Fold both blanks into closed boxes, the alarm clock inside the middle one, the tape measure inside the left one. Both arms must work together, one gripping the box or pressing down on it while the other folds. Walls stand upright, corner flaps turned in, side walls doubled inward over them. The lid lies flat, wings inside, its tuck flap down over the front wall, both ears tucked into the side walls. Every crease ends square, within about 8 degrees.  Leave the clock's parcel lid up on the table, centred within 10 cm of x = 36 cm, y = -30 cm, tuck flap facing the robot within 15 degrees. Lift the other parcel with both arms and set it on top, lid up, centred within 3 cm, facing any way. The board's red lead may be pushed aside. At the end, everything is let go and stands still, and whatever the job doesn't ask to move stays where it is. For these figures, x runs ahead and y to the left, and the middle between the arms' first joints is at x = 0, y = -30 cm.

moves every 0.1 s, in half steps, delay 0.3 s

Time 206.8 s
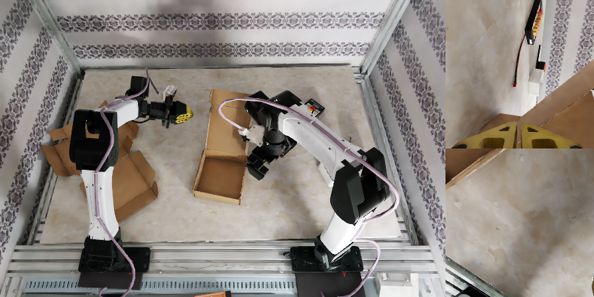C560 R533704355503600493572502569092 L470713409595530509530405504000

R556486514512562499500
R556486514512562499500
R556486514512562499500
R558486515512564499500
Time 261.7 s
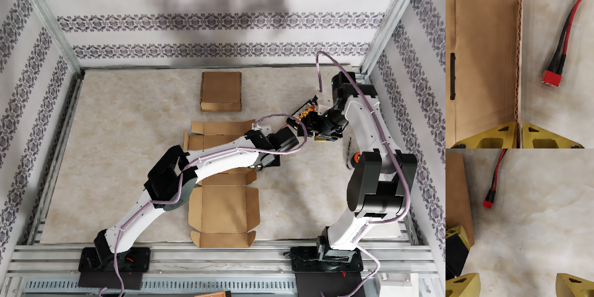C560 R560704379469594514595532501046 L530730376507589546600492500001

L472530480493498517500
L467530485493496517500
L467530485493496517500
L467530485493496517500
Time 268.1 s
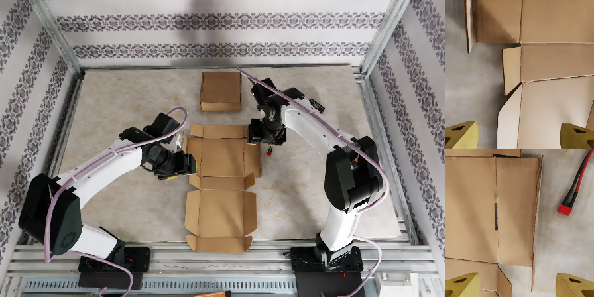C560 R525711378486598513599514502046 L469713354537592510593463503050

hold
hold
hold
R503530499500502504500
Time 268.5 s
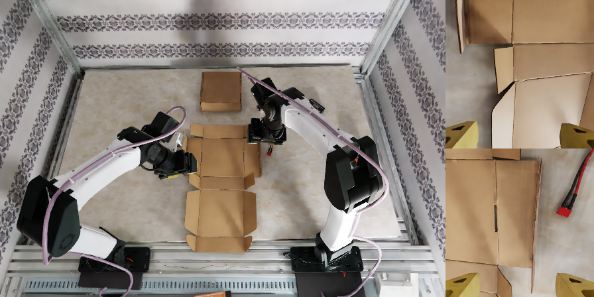C560 R525711379486598514599514502046 L470712354539592510592461501050

R503560499502504508500
R506572497500504509500
R505578496500504509500
R496570507504502514500
R492556502504502514500
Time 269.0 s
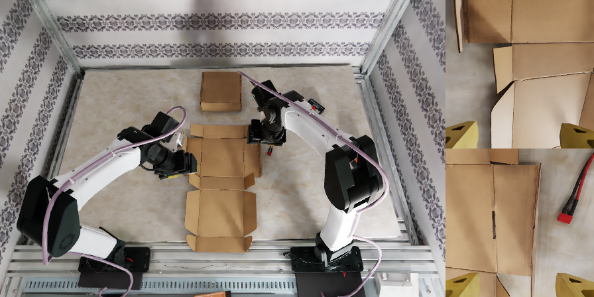C560 R526718379486598514599514500046 L470712354539591510592461501050

R492558498502500513500
R491554500502500513500
R492554498501500512500
R494546494497500510500
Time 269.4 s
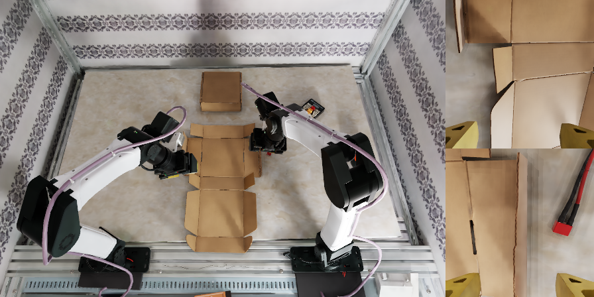C560 R527726380483597518599517499046 L470712354539591510592461501050

R493526492498498508500
R494510490497498505500
R496506486495498504500
R495508484495498504500
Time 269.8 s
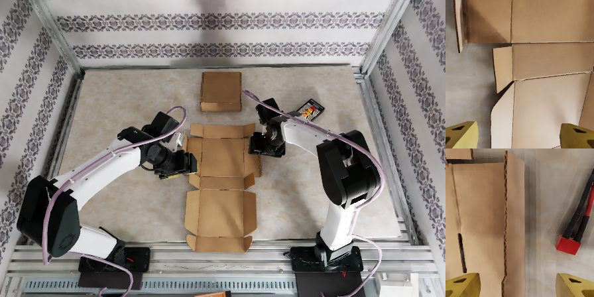C560 R527732381481596519598519498046 L470712354539591510592461501050

R504506484495498504500
R510506485495498504500
R516506483495498504500
R517506482497496505500
R509506480497494505500
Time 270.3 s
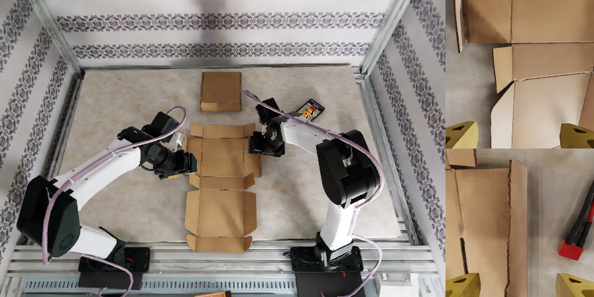C560 R527732382481596520598520498046 L470712354539591510592461501050

R499500481497492505500
R494496486499492506500
R491496486499492506500
R491496486499492506500
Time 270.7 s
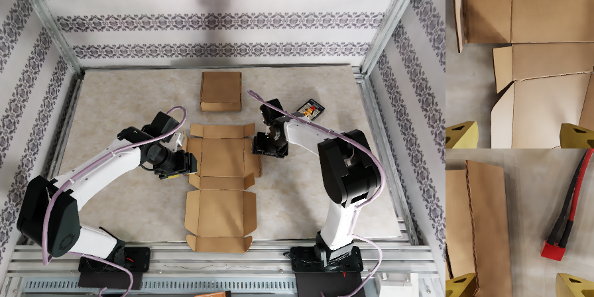C560 R530733382482596519598519496046 L470712354539591510592461501050

R493496487500492504500
R495496488500494504460
R497496489501494503460
R498494490501496503476
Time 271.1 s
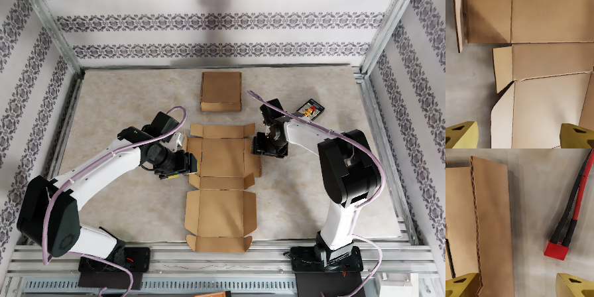C560 R529733381480596519598520497046 L470712354539591510592461501050

R498492495
R497492496
R498496499
hold
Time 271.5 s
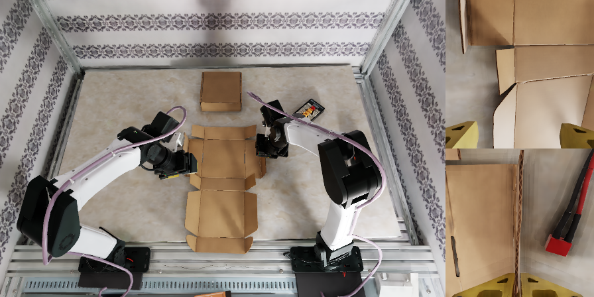C560 R529733380479596518598521498001 L470712354539591510592461501050

R497504501496500500499
R496508503490500502499
R497508501491500500499
R498506499492500498499
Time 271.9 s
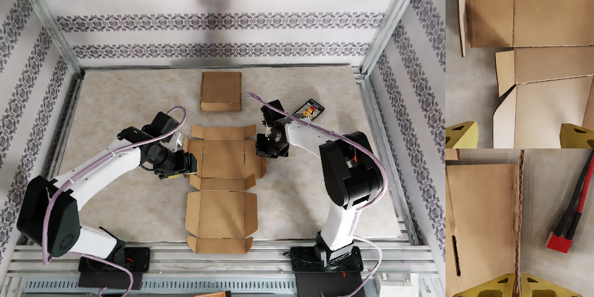C560 R529733380479596518598522499001 L470712354539591510592461501050

R501510498492500498499
R503512499492500498499
R503512499492500498499
R503512499493500496499
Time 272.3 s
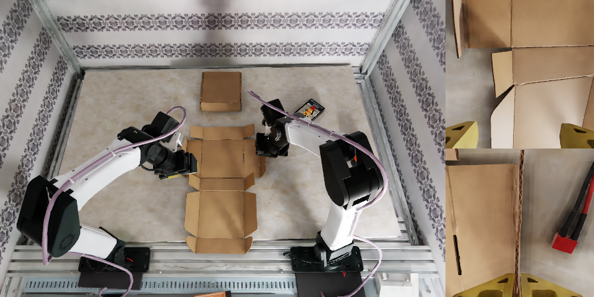C560 R528732380477596518597523500001 L470712354539591510592461501050

R503512499493502496499
R503512499493502496499
R503512499495502497499
R503508499
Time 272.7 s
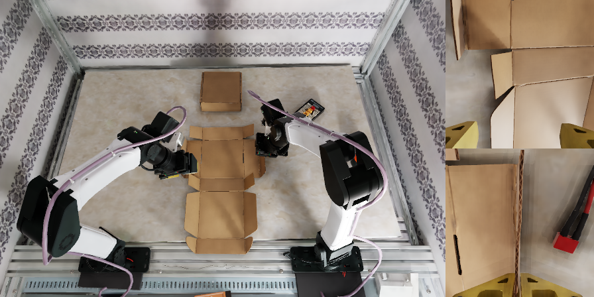C560 R528732380477596518597523500001 L470712354539591510592461501050

R504504497
hold
hold
hold
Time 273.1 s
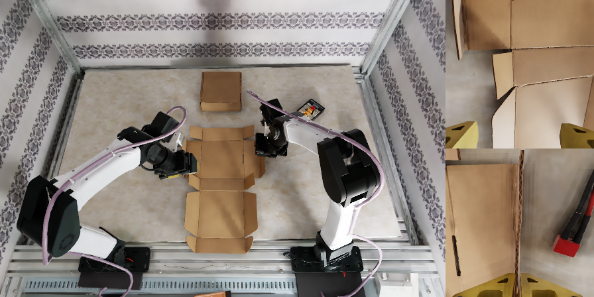C560 R528733380478596516597523500001 L470712354539591510592461501050

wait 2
L503530499499498502500
L506560497
L506564497
L504580497495496504500
L506580506
L508590506501494503500
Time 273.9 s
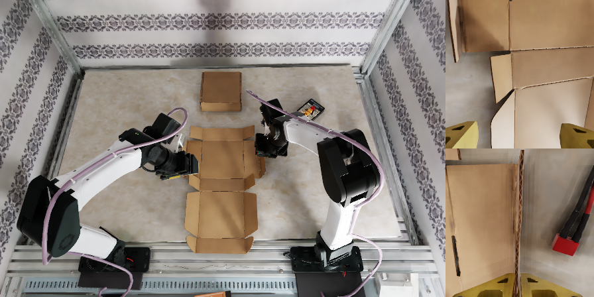C560 R528733380478596515597522500001 L471716353539592509592461501050

L507594504502494501500
L505562507503494499500
L503530511505496498500
L502510513505496498500
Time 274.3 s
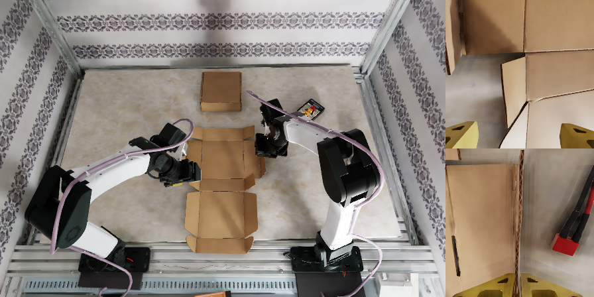C560 R528733380478596515597522500001 L471727352537593507593463503050

L497510505
L522508505
L550504509503496499500
L543506509504500514500
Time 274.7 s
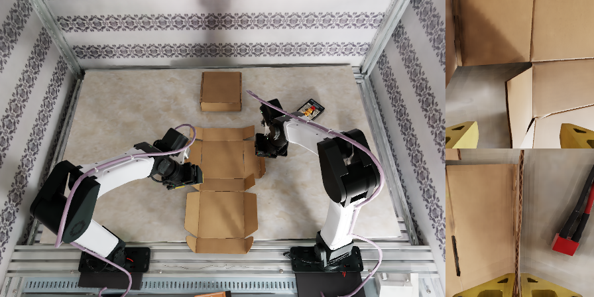C560 R528733380478596515597522499001 L472729353538592509592462503050

L520506513503500529500
L496508512503498538500
L481514501498496542500
L472522492494496545486
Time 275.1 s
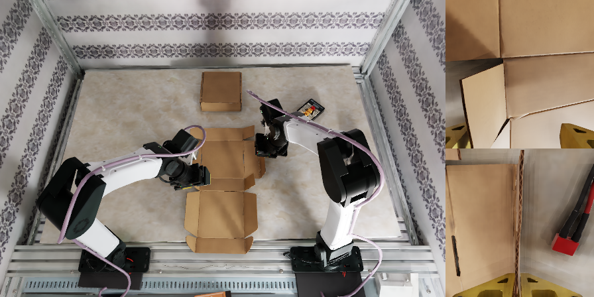C560 R528733380478596515597522499001 L480728354536593510593464499050

L470522488493496546486
L472520489493498546492
L470518488493498546500
L470516488493498546500
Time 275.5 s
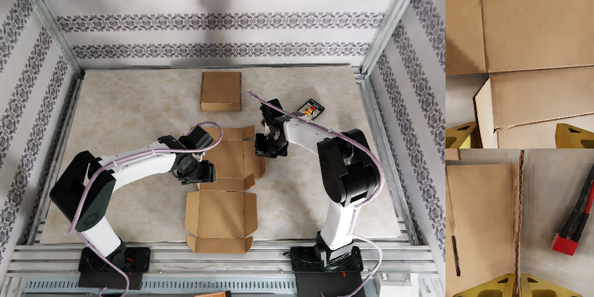C560 R528733380478596515597522499001 L482728355521597511598480497037

L468516487493498546500
L471516487494496533500
L473516488495496518500
L470516488496494512500
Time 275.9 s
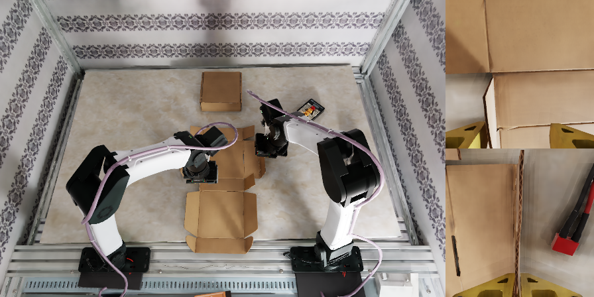C560 R528733380478596515597522499001 L483728355507599511600494496036

L473516490496494512500
L473516490496494512500
L472516489496496512500
L472516489496496512464
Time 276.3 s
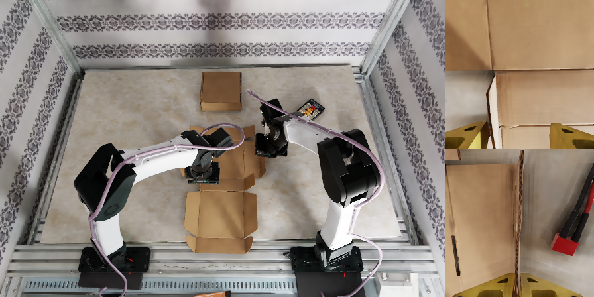C560 R528733380478596515597522499001 L483729355501599510600499496036

L472516489496496512464
L473516490495496509486
R495500497 L496514491
R495500497 L499514493
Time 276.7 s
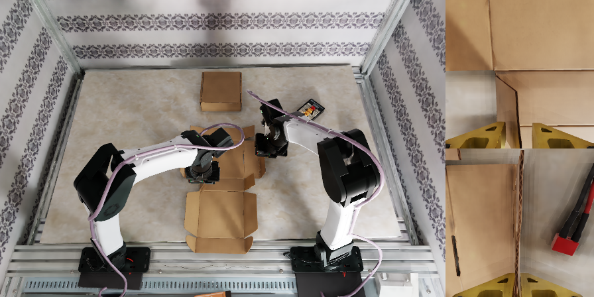C560 R528733380479596516598522499001 L481729355498599510600502497008

R495500497 L499514493
R495500497 L499514493496500498529
R495500497 L499514493496500498529
R495500497 L500514491496500498520
L504508497
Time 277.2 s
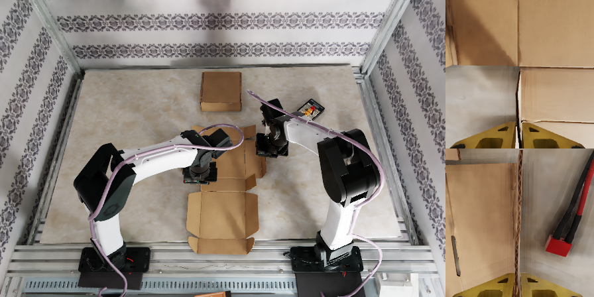C560 R529733380479597516598521499001 L480729355495599511600505498006

L504504500
L504502502
L502462496
L502422492
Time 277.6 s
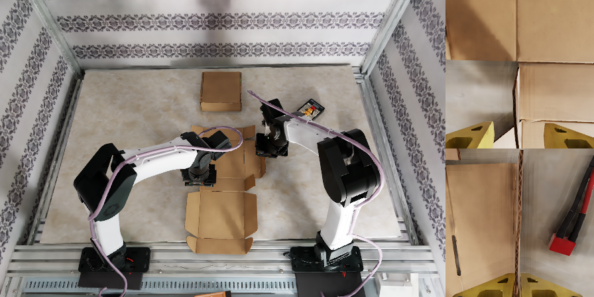C560 R528733380478596515597522498001 L480730353496600509600504498029

L496404516501500489520
L492394541505500478520
L481418560507502470511
L476442575509506466500
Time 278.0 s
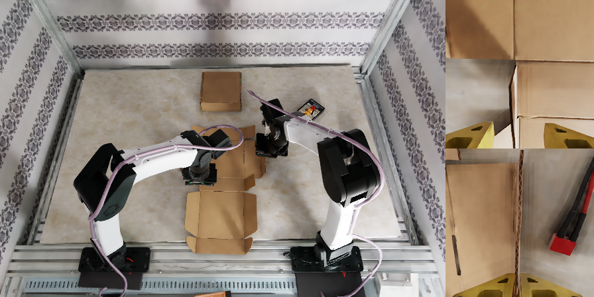C560 R528733380478596515597522498001 L481726354497600509600503498039

L484460576509512466500
L497464582512516461500
L503464588515516460500
L504464590515516460500
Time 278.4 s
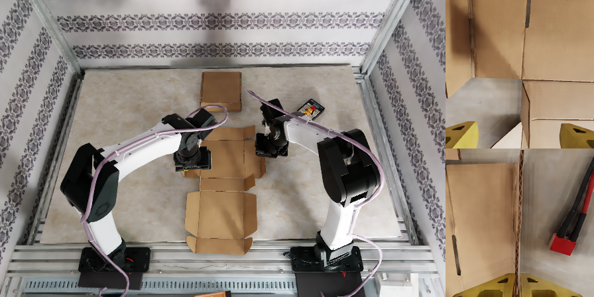C560 R528733380478596515597522498001 L476719363508599509600492503049

L505464596517516459500
L506466603518518458500
L506472594516518461500
L505470596516518461500
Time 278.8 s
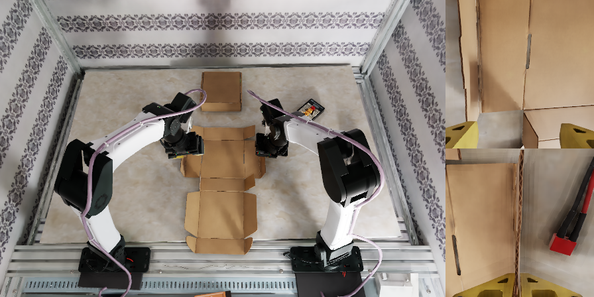C560 R528733380478596515597522498001 L471716376527596512596473502049

L508466595518518462500
L507464592518516462500
L511468565515514472500
L509472555515514476500
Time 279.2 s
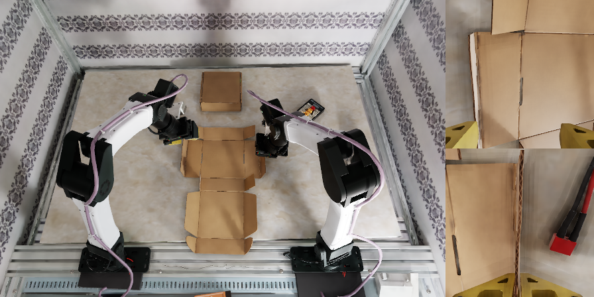C560 R528733380478596515597522498001 L468715389542589514590457500049

L509472550514512478500
L507474556514512478500
L500476555515510481500
L502478547514510482500
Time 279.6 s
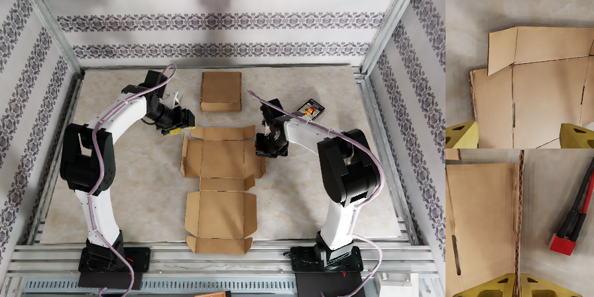C560 R528733380478596515597522498001 L468714396552584515585447496049

L505476541515510485500
L506476540514508487500
L505478537513508489500
L507482524512508495500
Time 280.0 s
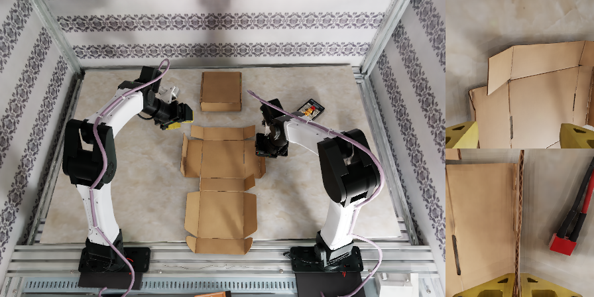C560 R528733380478596515597522498001 L466714401558580515582442495049

L509486514509508500500
L509488509509508500500
L506488510509506500500
L503488511509506500500
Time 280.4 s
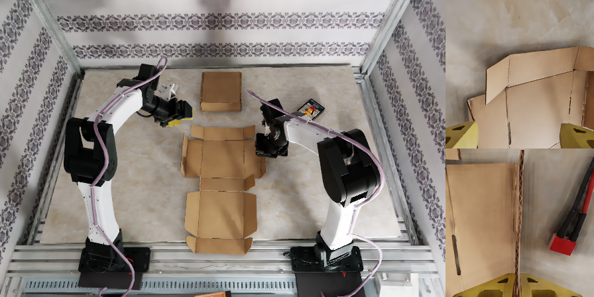C560 R528733380478596515597522498001 L466713403559579516580441495049

L503488511509506500500
L503488511509506500500
L503488511509506500500
L503488511509506500500
L504488509506504501500
L503492506
L503498504
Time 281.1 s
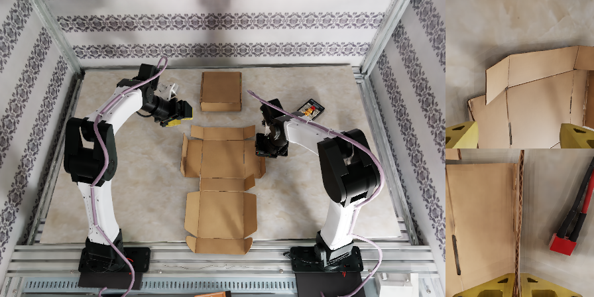C560 R528733380478596515597522498001 L466713403559579516580441492049

L501504498
L501506498
L502506496
L502506496
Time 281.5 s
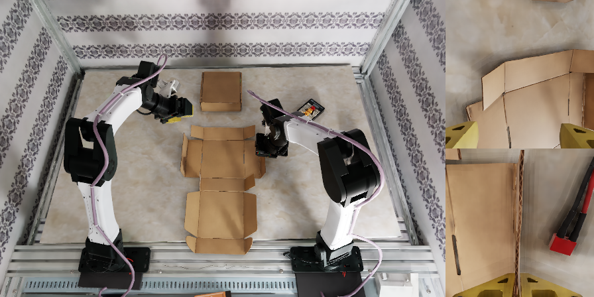C560 R528733380478596515597522498001 L466711405560578518580441489049

L500504496
L499502497
hold
hold
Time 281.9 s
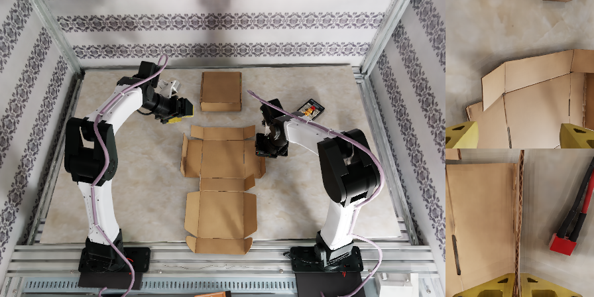C560 R528733380478596515597522498001 L467711405560578518580441489049

hold
hold
hold
L503530499492510498500
L505558498484522496500
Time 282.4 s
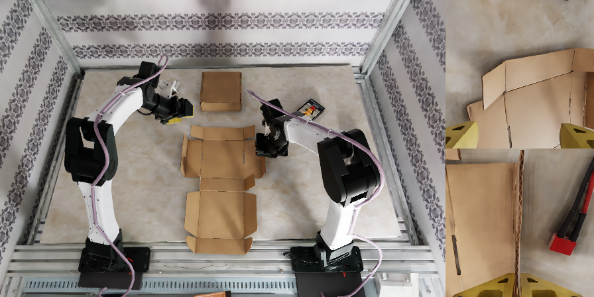C560 R528733380478596515597522498001 L467711404559579517581442490049

L506558497485522494500
L506562489483526493500
L507552488484528492500
L507554499486530488500
L505566496482530488500
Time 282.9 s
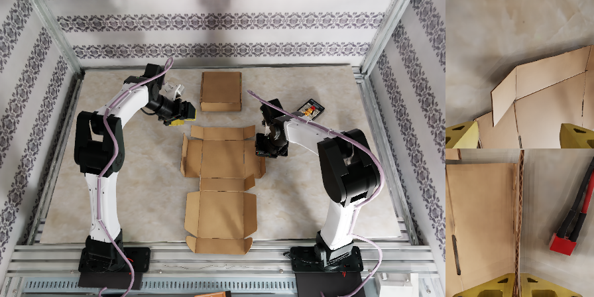C560 R528733380478596515597522498001 L468720406559580508580442487049

L499542488485518490500
L497510489492504494500
L495482488497498494500
L498478492499498493500
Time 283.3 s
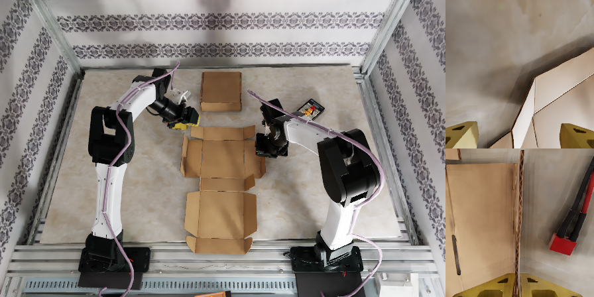C560 R528733380478596515597522498001 L469733408561579493577439480049

L519478490499500493500
L543478487499500493500
L554478488499500493500
L562476490502498492500
L540478497502498492500
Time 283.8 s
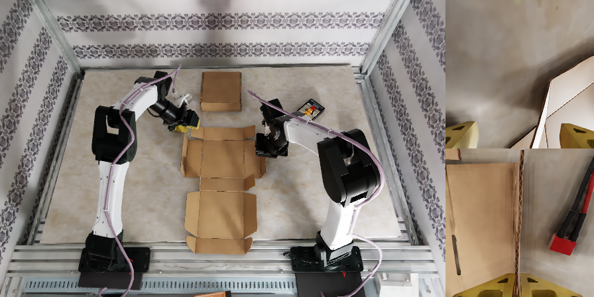C560 R528733380478596515597522498001 L470734407560579492577439481049

L516478504502494492500
L498474508505488507500
L493472510508484523500
L494468508511482531500
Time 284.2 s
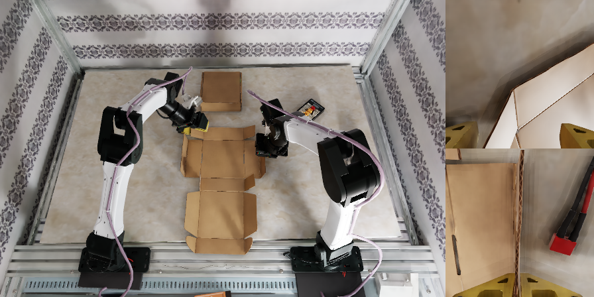C560 R528733380478596515597522498001 L477734405560579490576439479049

L494462508512482536500
L496458507515482535500
L496454512516482534500
L494452511515482535500
